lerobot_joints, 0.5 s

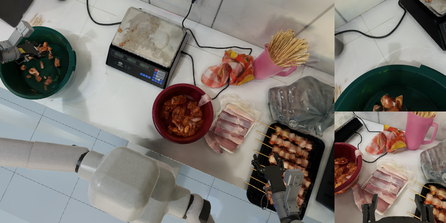R joints -64 46 105 -124 47 61 70, 261 -417 273, 73 32 -61, 40 -92 -1, 70. L joints -22 120 50 -80 -69 10 -52, 346 637 159, 53 -8 -84, -44 -87 -20, 35. Camera 190 -41 1078, 11 4 -99, 38 -93 0
{"right_j1.pos": -64.5, "right_j2.pos": 45.9, "right_j3.pos": 104.6, "right_j4.pos": -123.6, "right_j5.pos": 47.5, "right_j6.pos": 60.8, "right_j7.pos": 70.4, "right_grip.pos": 100, "left_j1.pos": -22.0, "left_j2.pos": 119.6, "left_j3.pos": 49.6, "left_j4.pos": -79.5, "left_j5.pos": -68.7, "left_j6.pos": 10.0, "left_j7.pos": -51.6, "left_grip.pos": 49}

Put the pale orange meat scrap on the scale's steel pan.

{"right_j1.pos": -64.5, "right_j2.pos": 45.9, "right_j3.pos": 104.6, "right_j4.pos": -123.6, "right_j5.pos": 47.5, "right_j6.pos": 60.8, "right_j7.pos": 70.4, "right_grip.pos": 100, "left_j1.pos": -34.5, "left_j2.pos": 117.7, "left_j3.pos": 49.5, "left_j4.pos": -95.6, "left_j5.pos": -79.1, "left_j6.pos": 29.3, "left_j7.pos": -31.7, "left_grip.pos": 45}
